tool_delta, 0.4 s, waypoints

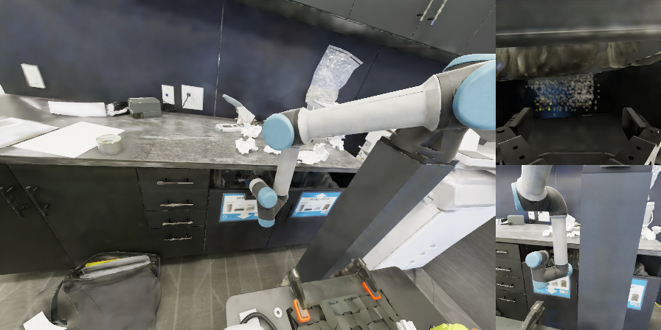R 91 558 780, -29 28 91, -96 -7 -28, 85. Camera 431, 10 53 84, 98 -18 0

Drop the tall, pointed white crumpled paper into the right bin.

R516498463495497497499
